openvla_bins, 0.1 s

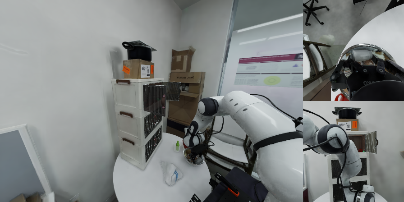R 442 576 835, 29 96 -1, -91 27 -33, 73. Camera 831, -2 -96 -26

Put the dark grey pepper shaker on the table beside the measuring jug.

127 123 128 128 128 128 97
